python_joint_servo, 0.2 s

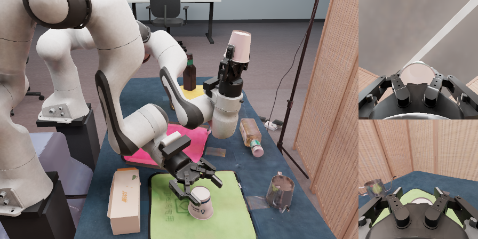R joints -2 29 9 -138 -122 106 126, 556 -356 97, 64 -73 -22, -76 -64 -8, 80. L joints 4 79 -48 -69 -120 60 142, 660 -93 429, 5 -4 100, -71 -71 0, 63. Camera 447 -876 659, 4 85 -52, 100 -5 0
right.servo_j([-0.028, 0.509, 0.160, -2.408, -2.125, 1.856, 2.195])
right.gripper.move(0.080)
left.servo_j([0.070, 1.383, -0.839, -1.208, -2.092, 1.051, 2.472])
left.gripper.move(0.063)

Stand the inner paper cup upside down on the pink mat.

right.servo_j([-0.030, 0.313, 0.177, -2.489, -2.053, 1.941, 2.078])
